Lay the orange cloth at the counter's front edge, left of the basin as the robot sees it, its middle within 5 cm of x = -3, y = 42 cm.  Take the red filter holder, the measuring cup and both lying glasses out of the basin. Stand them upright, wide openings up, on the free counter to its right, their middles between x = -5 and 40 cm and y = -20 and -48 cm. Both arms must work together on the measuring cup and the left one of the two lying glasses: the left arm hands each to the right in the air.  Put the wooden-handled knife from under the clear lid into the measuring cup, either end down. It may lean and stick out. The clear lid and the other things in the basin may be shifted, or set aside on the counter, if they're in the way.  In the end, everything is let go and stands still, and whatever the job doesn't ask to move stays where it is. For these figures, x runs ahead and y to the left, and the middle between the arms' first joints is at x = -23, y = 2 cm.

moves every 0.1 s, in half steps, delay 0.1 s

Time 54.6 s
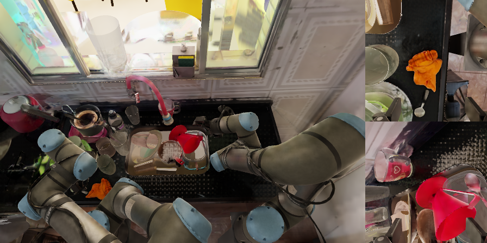C557 R511744393438571533568570477087 L392731326501600491508491401088

R477538453487500515500
R482528459489500512500
R487520469493500507500
R494512481
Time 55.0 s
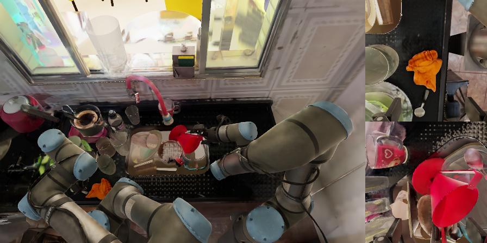C557 R507750386432568529562574472087 L392731326501600491508491401088

R498506492
hold
hold
hold
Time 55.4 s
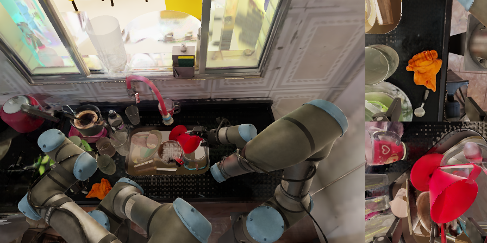C557 R507750385432568528561573471087 L392731326501600491508491401088

hold
R493506503500500500460
R487512505501500503460
R480518508501500503460
R480518508502500501463
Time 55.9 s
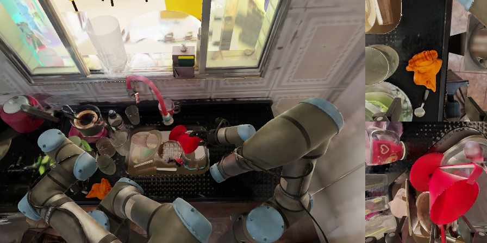C557 R505752386431567528561574471056 L392731326501600491508491401088

R480516508500498500478
R479516510500500500488
R480516511
R482516509
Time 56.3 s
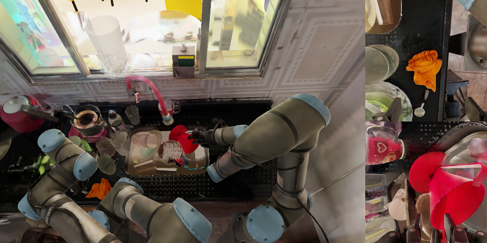C557 R502755387431567528561574472034 L392731326501600491508491401088

R488510506
R488510504
R488508504
R489508505
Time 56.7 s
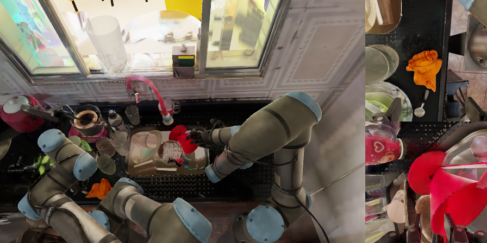C557 R499758388431567528561574472034 L392731326501600491508491401088

R489508505
R489508505
R489510505
R489508505
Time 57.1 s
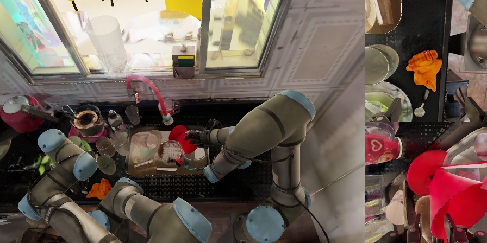C557 R498759389431567528561574472034 L392731326501600491508491401088

R489508505
R489506505
R492504504
R496502502
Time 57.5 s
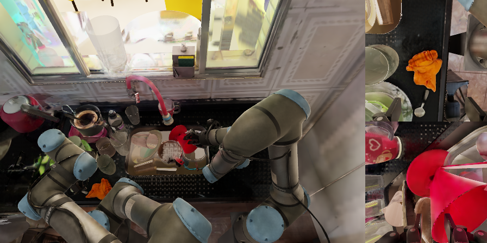C557 R496761389431567528561574472034 L392731326501600491508491401088

R496502502
R495504504
R493504503
R493504503
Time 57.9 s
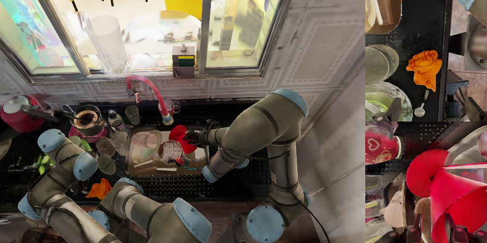C557 R496761390431567528561574472034 L392731326501600491508491401088

R494502501
R495504504
R496502502
R495504504
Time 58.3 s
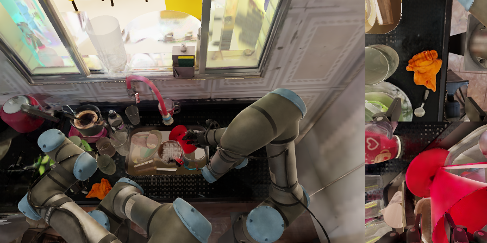C557 R495762390431567528561574472034 L392731326501600491508491401088

R494502501
R493504503
R494502501
R496502502
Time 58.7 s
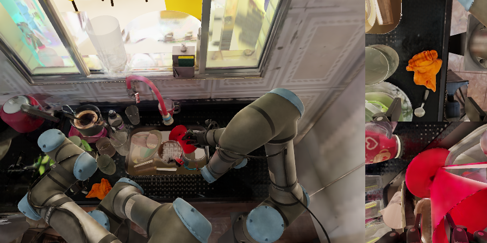C557 R494763390431567528561574472034 L392731326501600491508491401088

R496502502502498501466
R495502504500498500466
R496502502500500500467
R497500501500500500483
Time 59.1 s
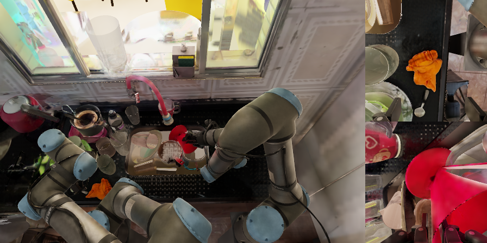C557 R494763390431567528561574472006 L392731326501600491508491401088

R499498502502500501495
R499498502502500501495
R499498502500500500495
hold
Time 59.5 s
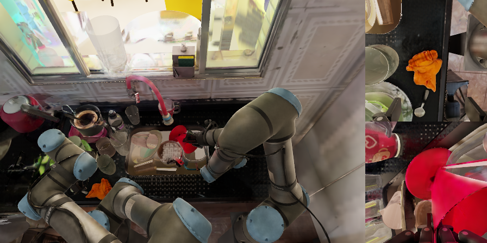C557 R494763390431567528561574472005 L392731326501600491508491401088

hold
hold
hold
R493490500503502502495
R485484497507506505495
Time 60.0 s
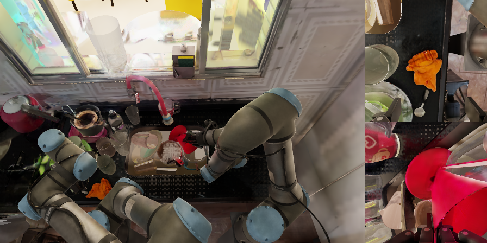C557 R493763390431567528561574472006 L392731326501600491508491401088

R480478494508508506495
R481482492507508505495
R482482490508508506495
R482480490509508508495
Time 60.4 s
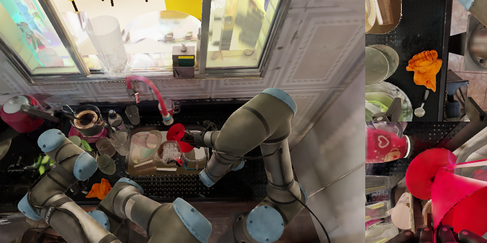C557 R490759390430562535556578474005 L392731326501600491508491401088

R486480485515510513495
R490482483519512515495
R495482482521512515495
R499478487520508514495
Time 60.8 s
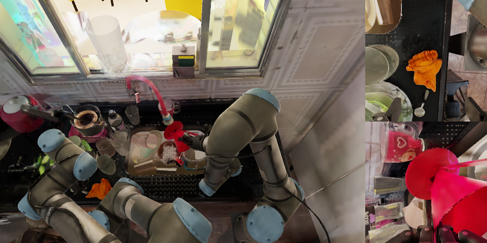C557 R487754387428550547547586480005 L392731326501600491508491401088

R503478492512502508495
R506478495
R507476497498494499495
R508474498498492499495
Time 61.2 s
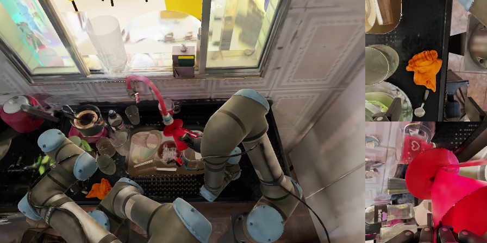C557 R488749386426545550544589484005 L392731326501600491508491401088

R507472500497490498495
R507474500497492498495
R507472500495492494495
R509474501493490493495
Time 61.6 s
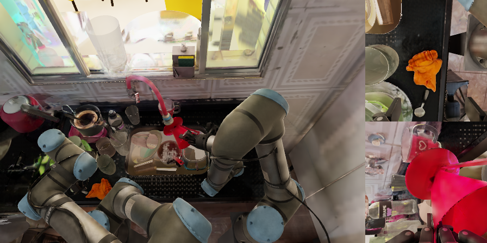C557 R490744387424547545546588485005 L392731326501600491508491401088

R509472501491490489495
R512476501489488488495
R511474498487488484495
R514476497485486483495
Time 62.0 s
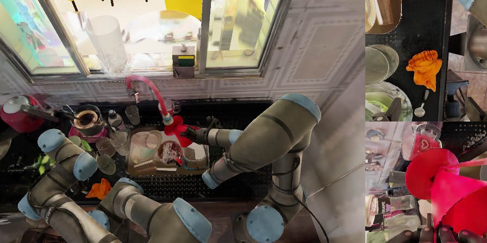C557 R491739387426556536554583483005 L392731326501600491508491401088

R514474497484486481495
R516476499483486479495
R514476497480486476495
R515476496479484474495
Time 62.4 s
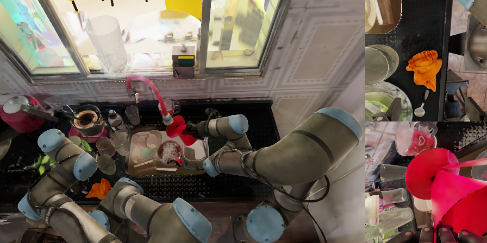C557 R494735387432569524566572480005 L392731326501600491508491401088

R517476497478484473495
R518476495478484473495
R518476495478484473495
R518476495477484474495
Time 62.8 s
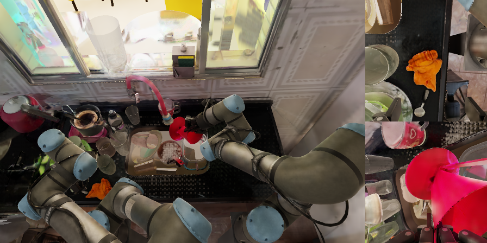C557 R497730386443582506580557478005 L392731326501600491508491401088

R517476497478484473495
R518478498478486473495
R518478498479484474495
R518480495478484473495
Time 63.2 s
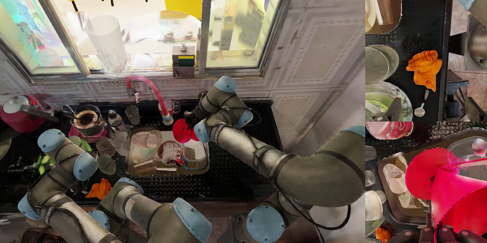C557 R500726386458590490590539480005 L392731326501600491508491401088

R515480496480486476495
R515484496481488478495
R509492497489492488495
R504500498495496494495
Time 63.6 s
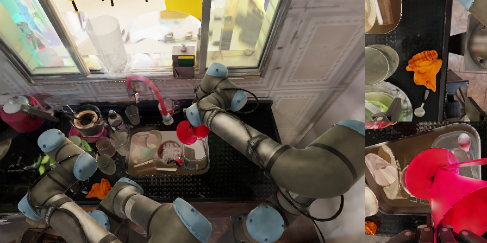C557 R503722386472593477596525484005 L392731326501600491508491401088

R499504497
R499504497
R499504497
R499504497
R499504497
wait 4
R516506509501500496495
R559526534503496485495
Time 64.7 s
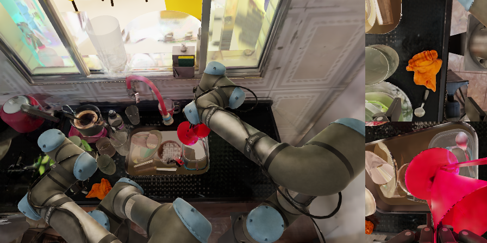C557 R503723386473593476596524484005 L392731326501600491508491401088

R626548564504490469495
R687562585503482456495
R733562588497476447495
R759552576491472446495
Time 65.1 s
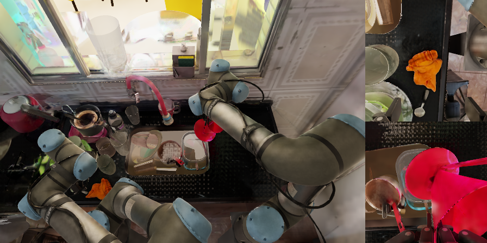C557 R533733399499597476600500494005 L392731326501600491508491401088

R763538559482470449495
R740522539479470456495
R693510526478474465495
R625502513485484480495
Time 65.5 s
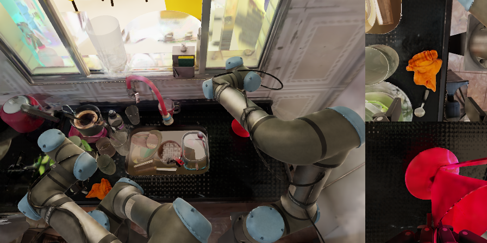C557 R577738407532589467595471514005 L392731326501600491508491401088

R554500506491492492495
R513500502
hold
hold
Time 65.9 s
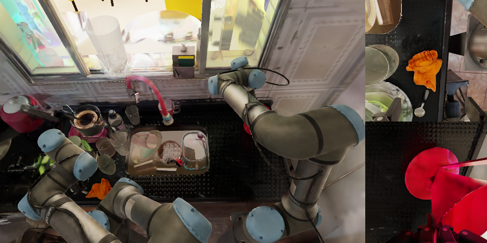C557 R584738408536587465593469518005 L392731326501600491508491401088

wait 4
R500504500
R500508500502500501495
R500512500
R501512498
R501510498
R501510498
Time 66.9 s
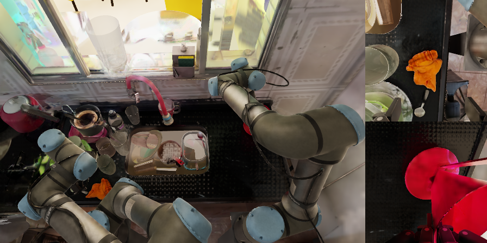C557 R584740408536587466593469518005 L392731326501600491508491401088

R501510498
R499510497
R499510497
R498506499
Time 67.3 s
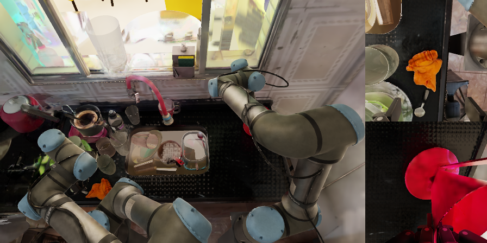C557 R584742408536587466593469518005 L392731326501600491508491401088

R500506500
R498506499502502501495
R500506500
R499506497
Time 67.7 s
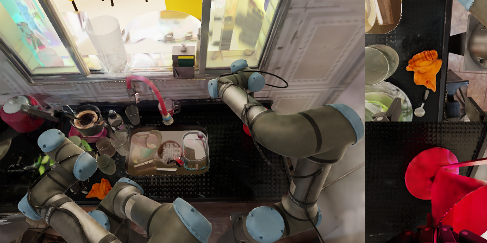C557 R584743408535587466593469518005 L392731326501600491508491401088

R501504498
R499504497
R501504498
R501506498
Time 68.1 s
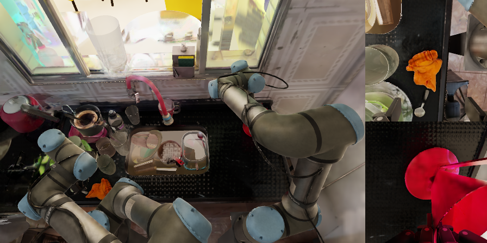C557 R584743408535587466593469517005 L392731326501600491508491401088

R500506500
R499506497
R499506497
R499504497
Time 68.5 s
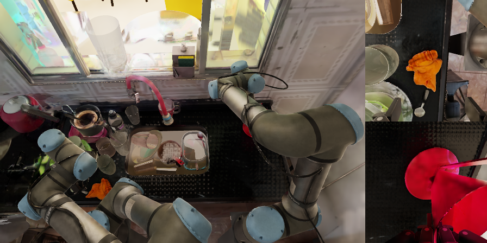C557 R584744408535587466593469517005 L392731326501600491508491401088

hold
hold
hold
R500502500500500500523
R500500500500500500523
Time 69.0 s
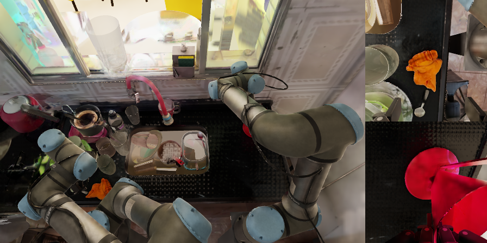C557 R584744408535587466594469517005 L392731326501600491508491401088

R496492502500500500523
R494484505500500500512
R490476510
R490474510
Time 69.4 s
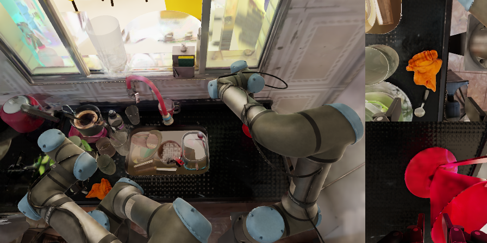C557 R583743408535587466593469517028 L392731326501600491508491401088

R490474510
R492472509
R492470504
R493470500
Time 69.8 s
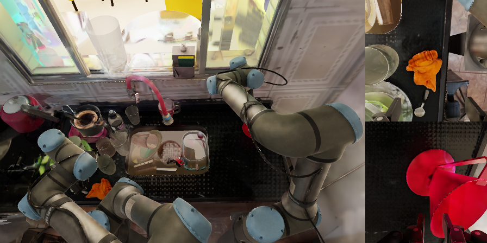C557 R581738410535587466593469517028 L392731326501600491508491401088

R495470497
R498470496
R498470492
R498472492
